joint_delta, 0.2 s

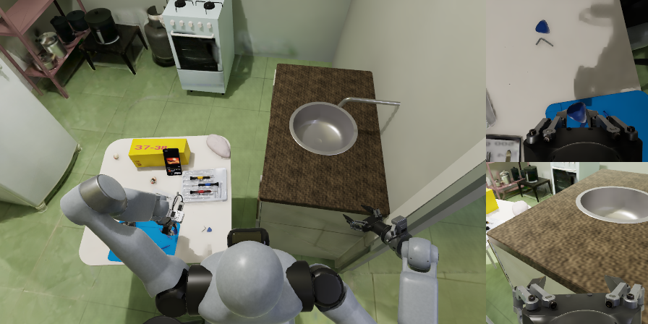R joints -132 50 109 123 51 -34 -56, 294 -435 242, 74 34 -58, 41 -91 -1, 90. L joints 96 59 -18 -124 -45 4 20, 299 329 62, 0 -1 -100, -97 25 0, 29. Camera -110 8 1317, 52 -1 -85, -4 -100 -2

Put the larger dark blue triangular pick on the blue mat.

L484486540506515486494495
